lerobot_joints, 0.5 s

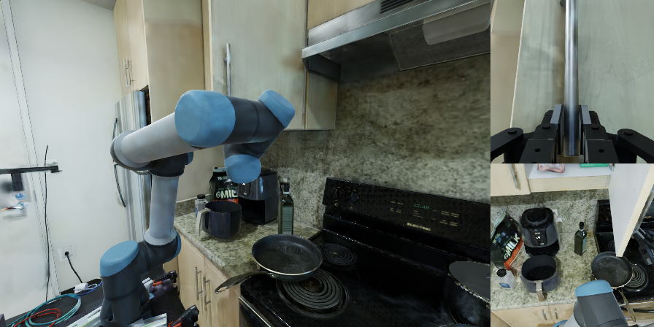R joints -257 -73 63 -307 -58 155, 323 -215 657, 37 73 57, 89 -45 -1, 12. Camera -30 -754 568, 60 78 -15, 79 -61 -1
{"j1.pos": -256.5, "j2.pos": -73.5, "j3.pos": 63.1, "j4.pos": -307.1, "j5.pos": -57.9, "j6.pos": 154.7, "grip.pos": 14}

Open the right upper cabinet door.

{"j1.pos": -257.0, "j2.pos": -73.9, "j3.pos": 63.7, "j4.pos": -307.6, "j5.pos": -58.5, "j6.pos": 154.6, "grip.pos": 42}
